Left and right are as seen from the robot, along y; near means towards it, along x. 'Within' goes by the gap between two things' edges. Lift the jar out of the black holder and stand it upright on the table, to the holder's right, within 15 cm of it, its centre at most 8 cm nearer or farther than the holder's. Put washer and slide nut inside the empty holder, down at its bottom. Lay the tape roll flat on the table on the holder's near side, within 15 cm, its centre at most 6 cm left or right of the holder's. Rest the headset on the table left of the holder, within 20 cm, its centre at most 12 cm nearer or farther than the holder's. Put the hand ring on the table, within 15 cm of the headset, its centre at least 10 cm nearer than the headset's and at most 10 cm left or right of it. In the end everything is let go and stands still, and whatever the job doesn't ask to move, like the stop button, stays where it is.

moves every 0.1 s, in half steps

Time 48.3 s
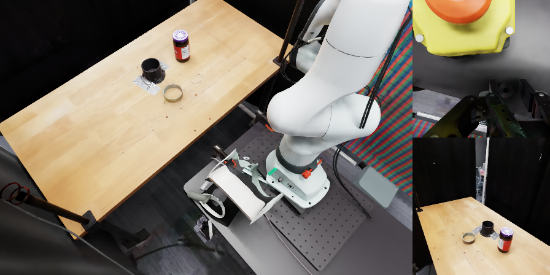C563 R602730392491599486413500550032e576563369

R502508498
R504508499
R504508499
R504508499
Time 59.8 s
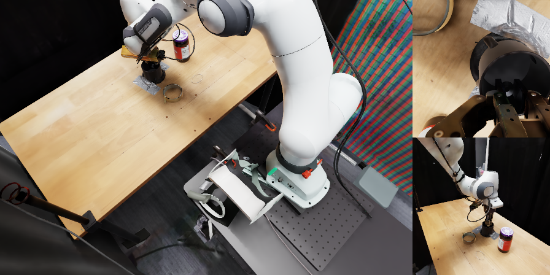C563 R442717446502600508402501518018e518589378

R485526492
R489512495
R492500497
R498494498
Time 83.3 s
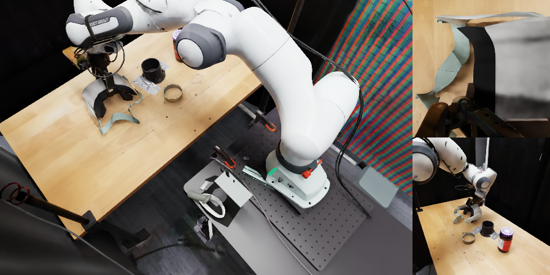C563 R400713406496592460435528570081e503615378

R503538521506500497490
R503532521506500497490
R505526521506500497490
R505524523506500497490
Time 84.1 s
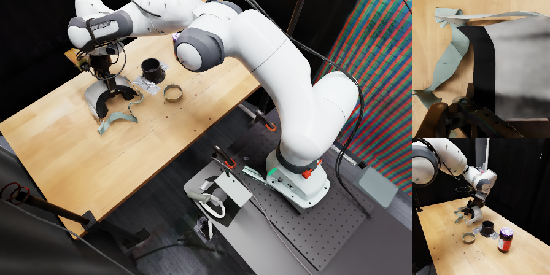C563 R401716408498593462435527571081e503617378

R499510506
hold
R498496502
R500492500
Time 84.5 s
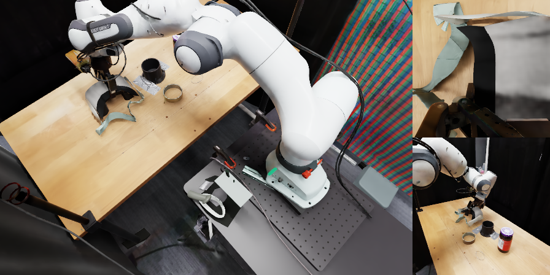C563 R400718409498593463435527571081e502619378

R502494498
R504496499
R504498497
R504498497
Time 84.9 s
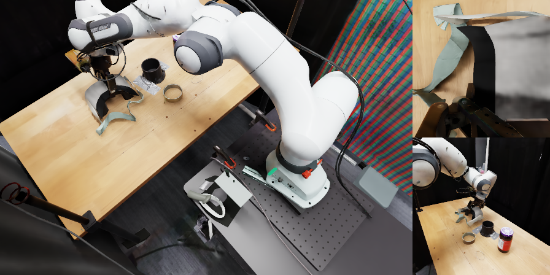C563 R400717409497593463435526571081e502619378

R504498497
R504498497498502498514
R504498497498502498507
R504498497498502498507
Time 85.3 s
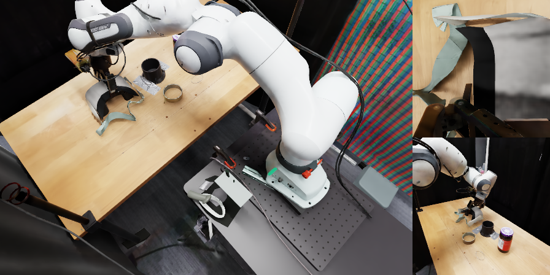C563 R400717409497593463435526571087e502619378

R504498497
R506502497
R504506497
R504508497
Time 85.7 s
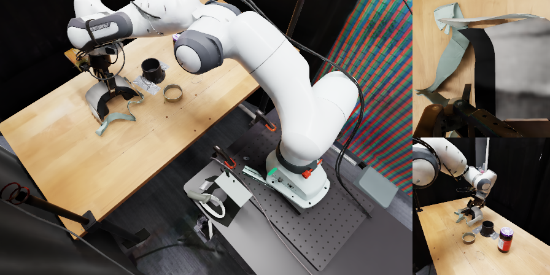C563 R400716409498593463435527571088e502618378

R502508498
R502508498
R502506500
R500506500
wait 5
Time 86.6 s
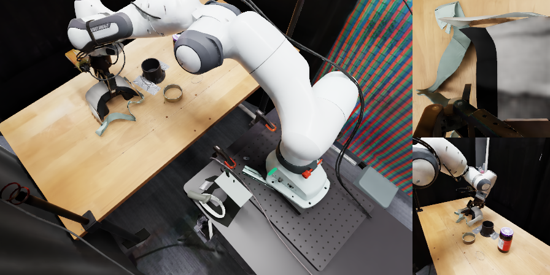C563 R401717408499593462435528571088e502618378

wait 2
R496498501
R496496501
R496496501
R496496501
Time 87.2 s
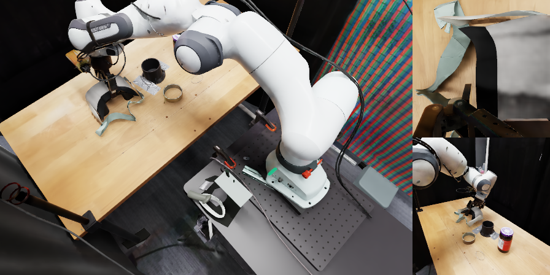C563 R401717408499593462436528571088e502619378

R498496502
hold
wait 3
R501476508
R502454518
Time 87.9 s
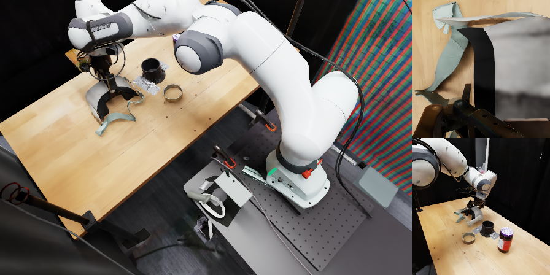C563 R400717409498593463436527572088e502619378

R505432525
R511418528
R520418515498490498500
R529424498496484499500
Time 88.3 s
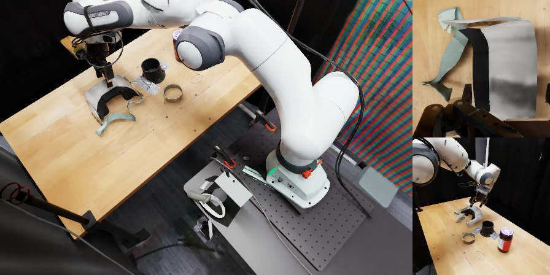C563 R400705413496593463434526571088e504615378

R544436469496472499500
R557446445494462499500
R558460443494466499500
R567468432494462499462
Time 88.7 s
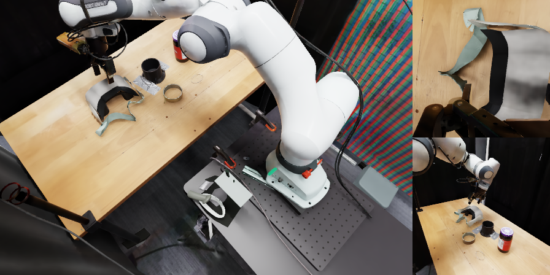C563 R404698409500592462424525560086e506608377

R576474423494458499462
R571482434494464499466
R575488431496460499475
R578496427498456502484
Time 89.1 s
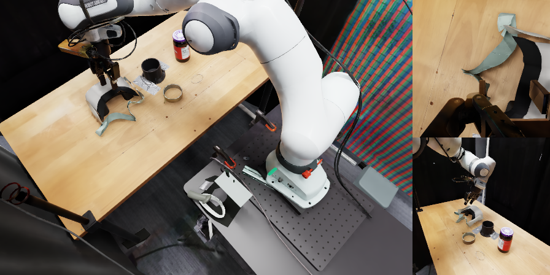C563 R411695400506591459414526545053e509599375

R566500444500464502494
R568504440500462502500
R573506437499458504500
R563506446502464502500
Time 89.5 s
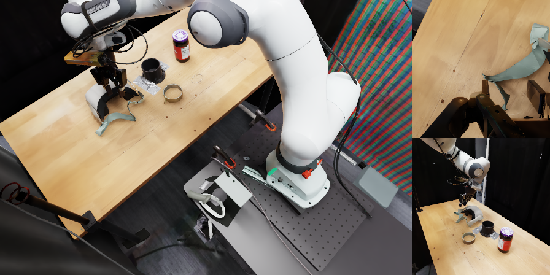C563 R418696391512590458407525528050e512592372

R568506440501462504500
R571506436501458504500
R563504446501462504500
R566504444501460504500
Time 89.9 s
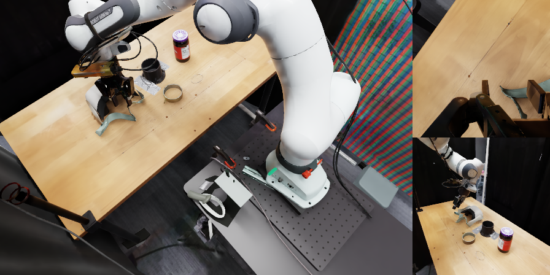C563 R425698382517589458404524512050e514587370

R568506440501458506500
R561504449501462504500
R563506446503460504500
R566506442503458506500
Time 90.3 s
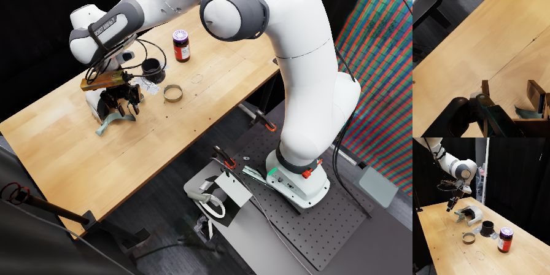C563 R433700373523589460403522492050e517582366

R559504451503462506500
R561504445503460506500
R566504442501456506500
R556502453503462506500
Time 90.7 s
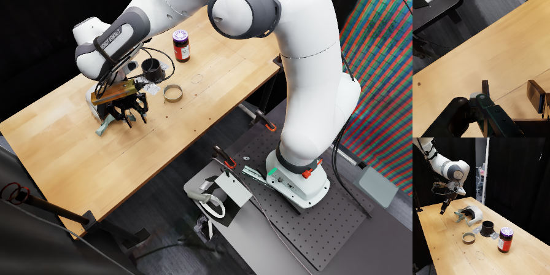C563 R440701363528589463405519475050e520578363

R559504449503460506500
R561504445503456506500
R552502452503462506500
R555502449503458506500
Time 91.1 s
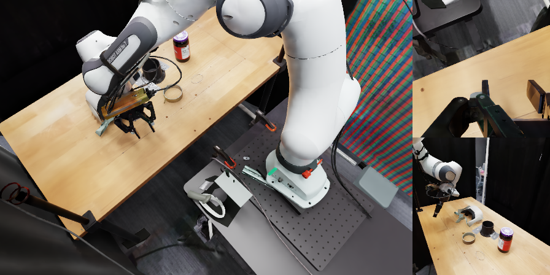C563 R447703356532588465410517460050e522575360

R557502445503456508500
R550502454505460509500
R553502448505458509500
R557502445503454508500
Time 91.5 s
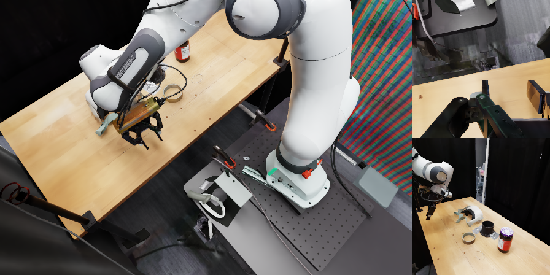C563 R455704346535589470419513443050e524571356

R548500456503460506500
R551502452503458508500
R553504448503456508500
R544502457503462508500
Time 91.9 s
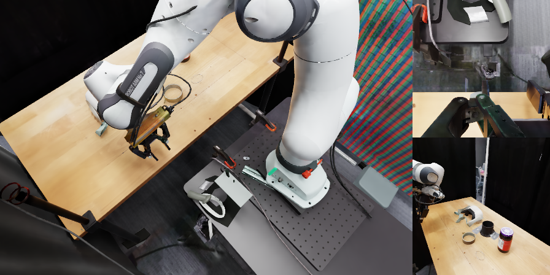C563 R463706337539589475430510429050e527568352

R549504452503458508500
R551506448503452510500
R539502461505460511500
R544506455503456510500
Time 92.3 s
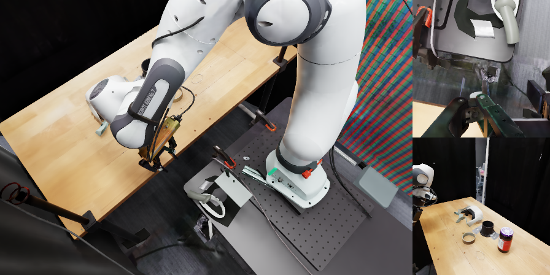C563 R470708328540589480444507417050e528566348

R547508452503452510500
R535506466503460508500
R535510462503468508500
R536514458503476508500
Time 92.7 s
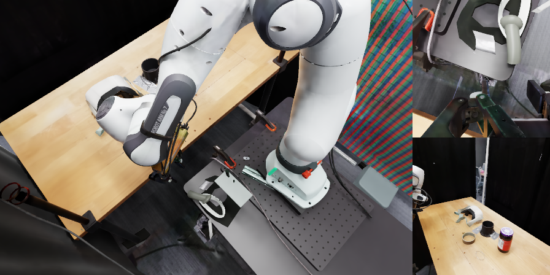C563 R476711321541590485457505410050e529565345

R526510471505482509500
R528512467505486507500
R524512469505490507500
R522512467505492507500
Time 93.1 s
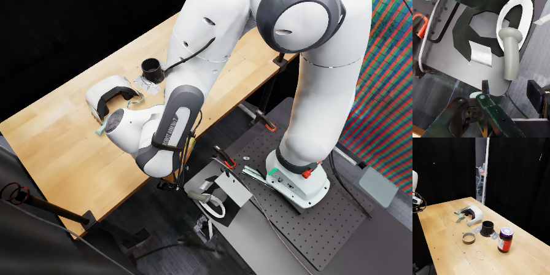C563 R481714316541590487462504408050e530565343

R518510470505494505500
R514508472505496505500e503498494
R509506475503496504500
R505506478503496504500
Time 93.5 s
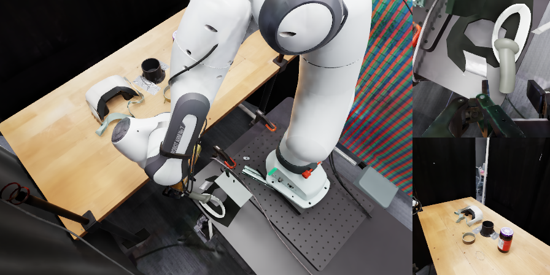C563 R485716312541591488463505407050e529565342

R502508484503496504500
R502508486
R500510486
R500510484
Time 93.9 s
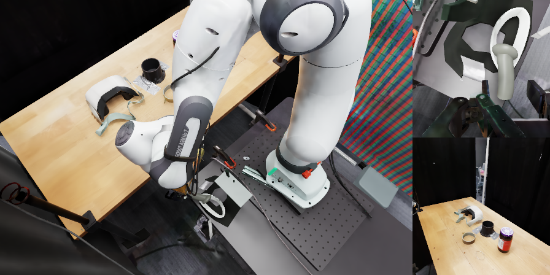C563 R487717310541591488463505407050e529565342

R498508486
R494506487
R491504491
R489502491
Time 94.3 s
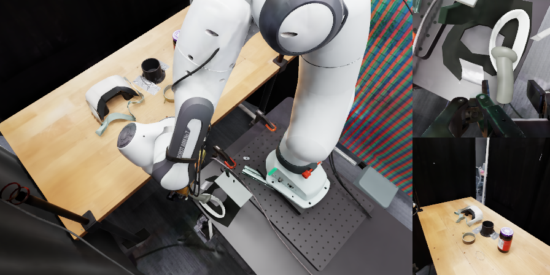C563 R488718309541591488462505407050e529565342

R489502493
R489502493
R491502493
R493502495
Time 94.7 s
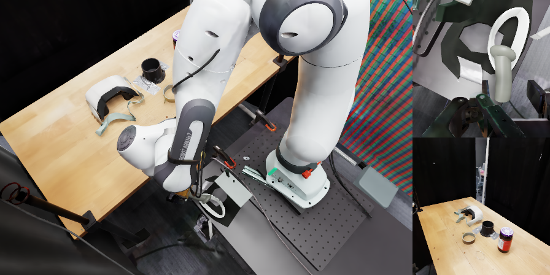C563 R487718309539591490464505407050e529565342

R494500497
R494500499
R496500499
hold
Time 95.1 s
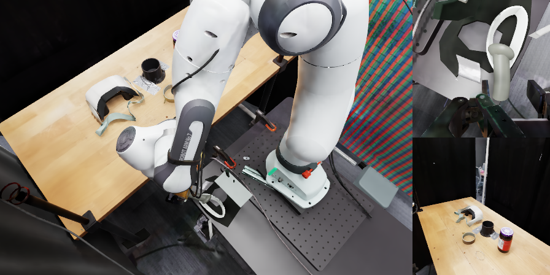C563 R487718308539592490464505407050e529565342

hold
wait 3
R508512501
R514526500502500498500
R514526500
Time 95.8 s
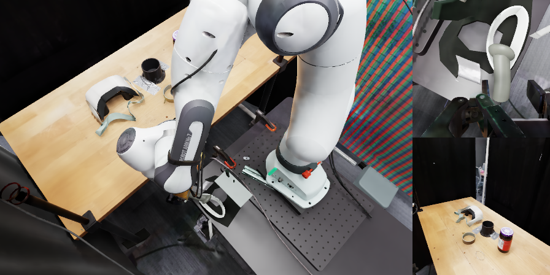C563 R487719308539591491464506407050e528565342

R516532498
R516534498
R516534500
R514526500
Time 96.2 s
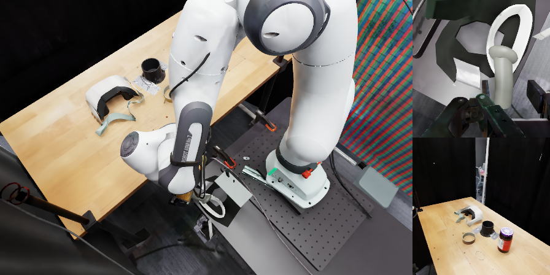C563 R489723308540591490464506407050e524568344

R512522500
R510520499
R512520502
R514522502
